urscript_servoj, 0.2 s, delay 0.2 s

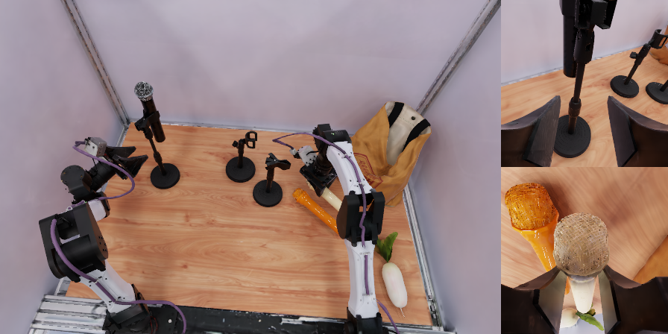R joints 11 143 135 -81 -4 -35, 451 -228 67, 1 7 -100, 73 -68 -4, 38. L joints 30 103 50 66 64 -20, 439 382 222, 83 -55 10, -56 -81 14, 56. Camera -102 1 1002, 56 2 -83, 8 -100 2
servoj([0.1883, 2.4967, 2.3582, -1.4200, -0.0783, -0.6166]) # right
rq_move(150) # right
servoj([0.5219, 1.7998, 0.8679, 1.1580, 1.1158, -0.3410]) # left
rq_move(99) # left

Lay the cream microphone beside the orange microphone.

rq_move(207) # right
servoj([0.5500, 1.7499, 0.9062, 1.1951, 1.1191, -0.3427]) # left
rq_move(98) # left
